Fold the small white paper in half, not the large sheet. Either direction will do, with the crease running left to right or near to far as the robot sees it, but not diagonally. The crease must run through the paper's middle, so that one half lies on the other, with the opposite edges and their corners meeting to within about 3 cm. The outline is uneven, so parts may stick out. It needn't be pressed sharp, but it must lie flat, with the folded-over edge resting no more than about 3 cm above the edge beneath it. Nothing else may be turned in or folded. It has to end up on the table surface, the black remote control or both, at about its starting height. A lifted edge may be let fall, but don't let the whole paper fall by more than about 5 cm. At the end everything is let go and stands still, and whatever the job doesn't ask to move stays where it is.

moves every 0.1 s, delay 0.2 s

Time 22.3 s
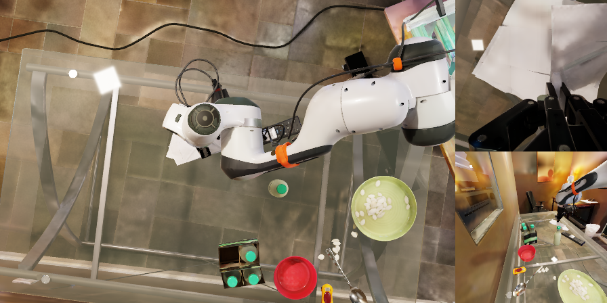C587 R476857285488599496537501407009e597755301

R498500506
R499500503
hold
hold
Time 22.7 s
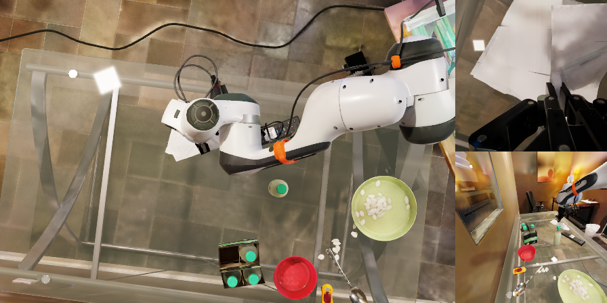C587 R475857288488599496537501407009e597756302

hold
R501498500
R500498500
hold
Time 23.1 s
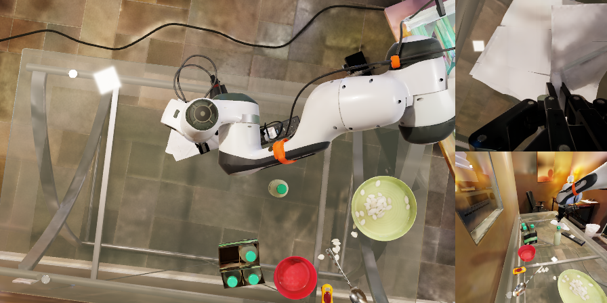C587 R475858288489599496538501407009e596756302

hold
hold
hold
hold
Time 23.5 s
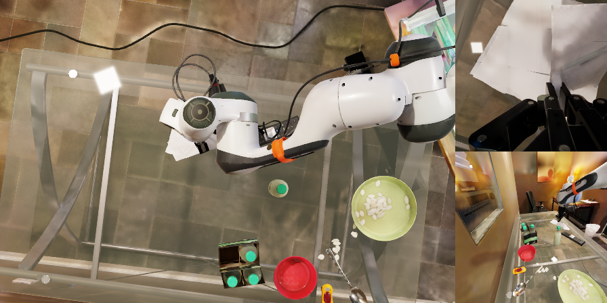C587 R475857288490599496538500407009e596757302

hold
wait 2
R497479508502500503491
R494458516504501507491
R491441524504501512491
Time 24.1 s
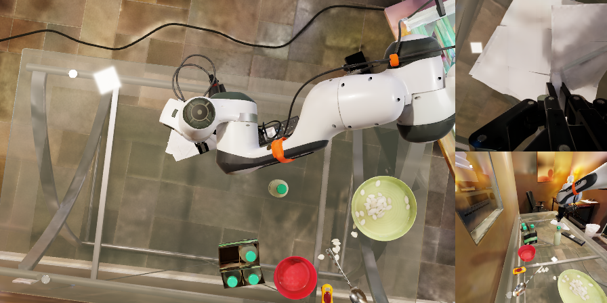C587 R475857288490599495538499407009e596757303

R492431531504502516491
R497432535503502519491
R502437538502502521491
R506447538501502522491
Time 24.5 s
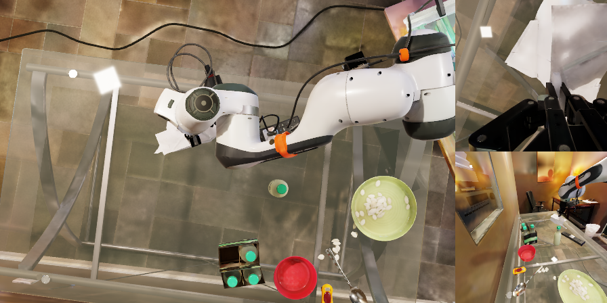C587 R467842293477597497536505407009e599750304

R509455537501503523491
R515472525500502515491
R520486513500501508491
R520494504500500503491
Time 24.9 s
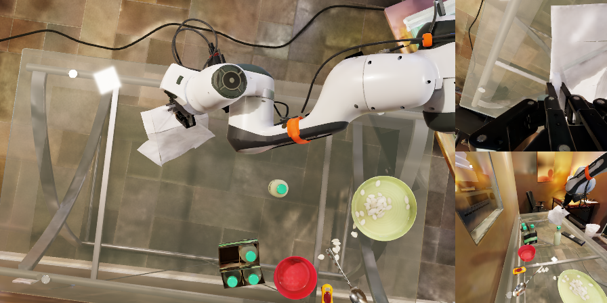C587 R462825304455589498531514406009e605739306

R517496500
R514497498
R513497499
R513499500
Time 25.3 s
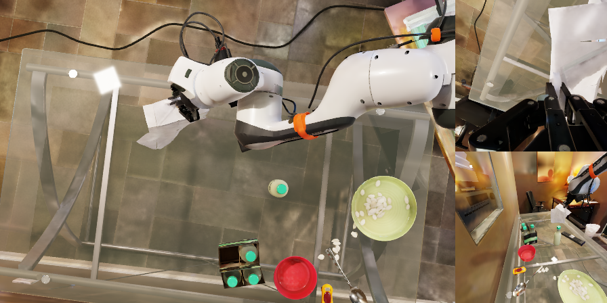C587 R463823306451587499530516406009e607735307

R513504503
R510507504
R506508504
R502506503
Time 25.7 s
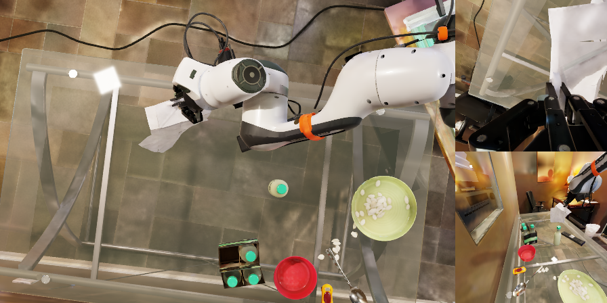C587 R466821305450587498530516406009e610732307

R499503501
R497501499
R497499499
R497499499
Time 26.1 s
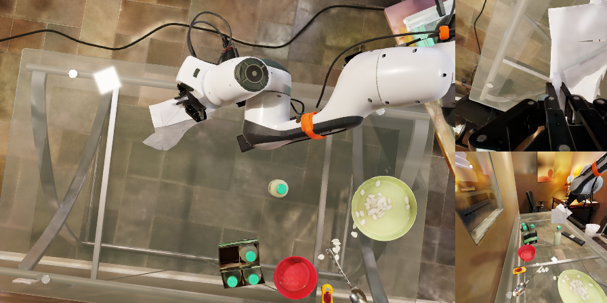C587 R467823306451587499530515406009e610731307

R497499500
R497500500
R497500500
R497500500
R497500500
R497500500
R497500500
R497501500
R498502500
R498502500
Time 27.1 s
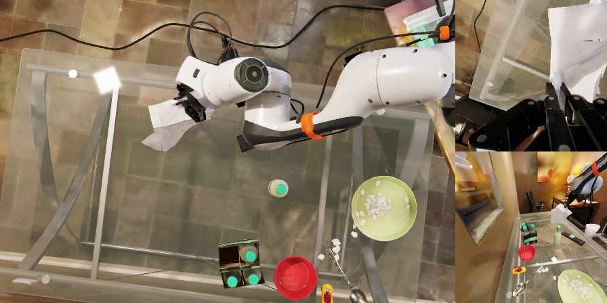C587 R467822306451587499530516406009e610731307

R499502501
R499502501
hold
hold
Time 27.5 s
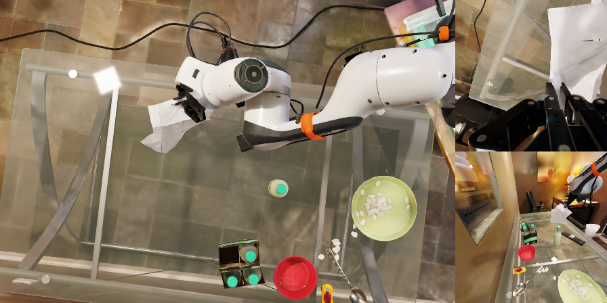C587 R467823306450587499530516406009e610731307

hold
hold
hold
hold
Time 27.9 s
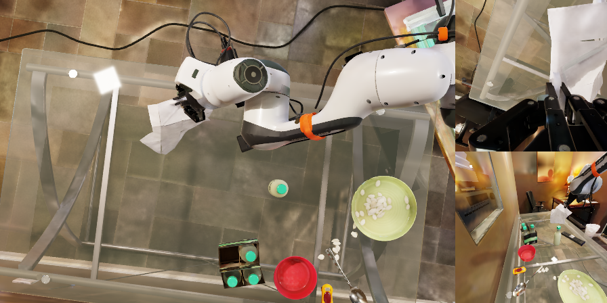C587 R466823306450587499530516406009e610732307

hold
hold
hold
hold
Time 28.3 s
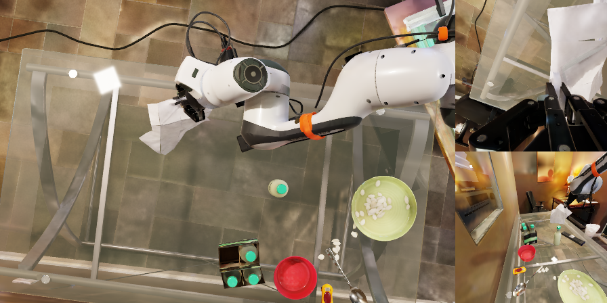C587 R466823306450587499530516406009e610732307

hold
hold
hold
hold
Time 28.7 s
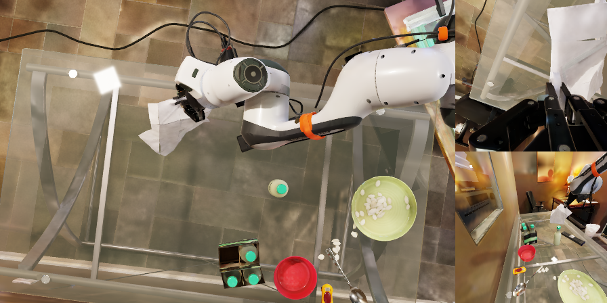C587 R466823306450587499530516406009e610732307

hold
hold
hold
hold
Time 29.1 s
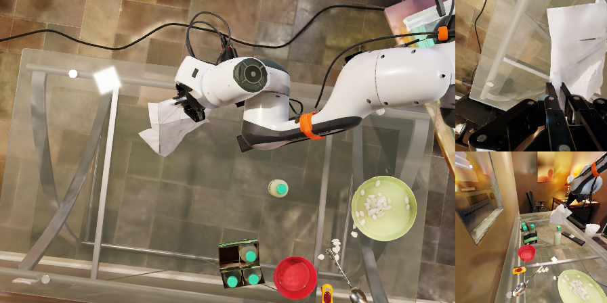C587 R467823306451587499530516406009e610732307

hold
hold
hold
hold
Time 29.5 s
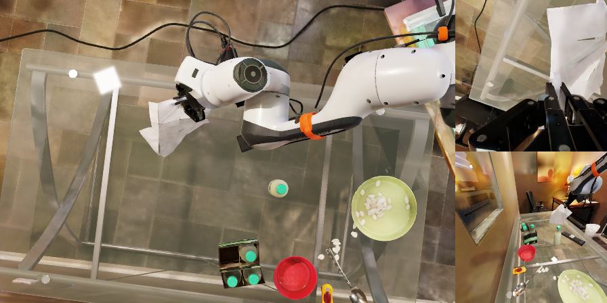C587 R467823306451587499530516406009e610732307

hold
hold
hold
hold
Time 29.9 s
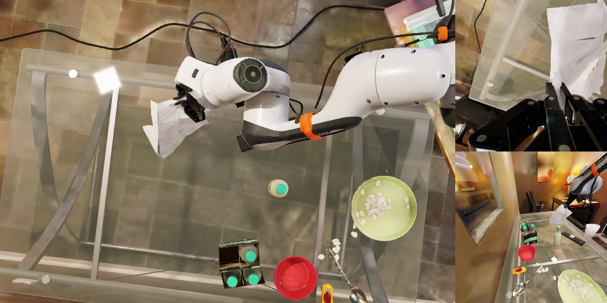C587 R467823306451587499530516406009e610732307

hold
hold
hold
hold
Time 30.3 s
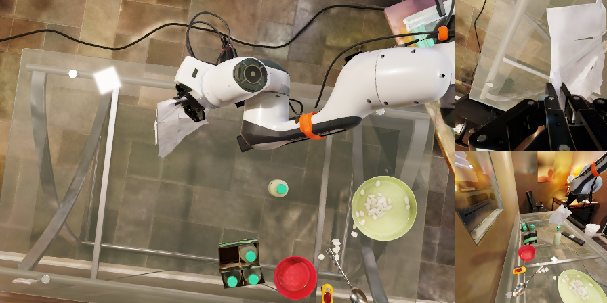C587 R467823306451587499530516406009e610732307

hold
hold
hold
hold
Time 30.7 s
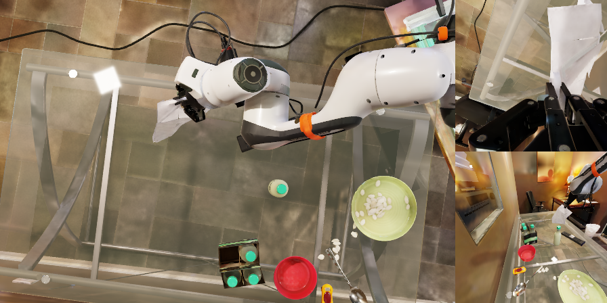C587 R467823306451587499530516406009e610732306

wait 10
R505494502507501499491
R509488505515502497491
R513482506522503496491
R515478505525503497491
R515476505527503497491
R515477508527503497491
